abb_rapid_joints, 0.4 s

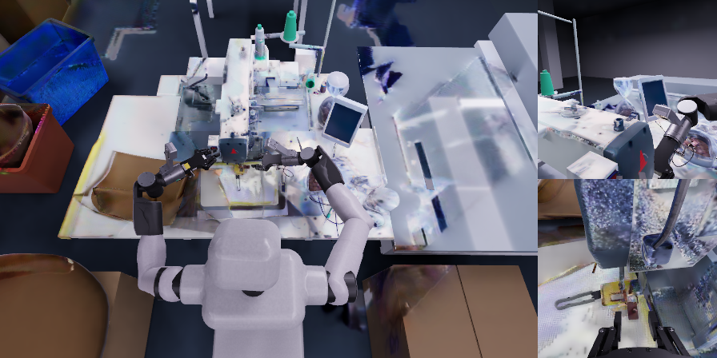R joints 59 27 -66 -58 40 9 53, 555 24 68, 16 87 -47, 98 -18 0, 31. L joints -10 30 -9 -104 -27 28 -58, 496 173 231, 58 -81 -9, -81 -58 0, 19. Camera -109 -28 1208, 45 -1 -89, 1 -100 1
T_ROB_R: MoveAbsJ [58.6,27.4,-65.6,-57.8,40.3,8.6,52.6], vmax, fine, tool0;
T_ROB_R: g_MoveTo 31.1;
T_ROB_L: MoveAbsJ [-9.8,30.3,-8.8,-103.6,-27.0,28.5,-58.3], vmax, fine, tool0;
T_ROB_L: g_MoveTo 18.8;

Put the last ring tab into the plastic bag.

T_ROB_R: MoveAbsJ [58.9,23.8,-66.5,-51.9,39.1,5.2,54.9], vmax, fine, tool0;
T_ROB_R: g_MoveTo 31.6;
T_ROB_L: g_MoveTo 20.0;
